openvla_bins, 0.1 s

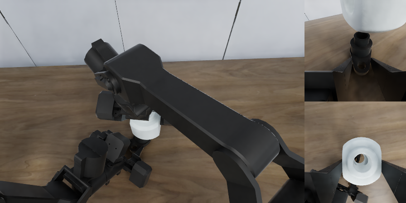R -19 36 535, 10 28 95, 99 8 -13, 67. L -51 124 611, 52 -30 80, 82 45 -36, 34. Camera 581, -4 -59 -81

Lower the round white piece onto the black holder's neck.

126 128 128 130 131 129 79 128 128 128 128 128 128 0
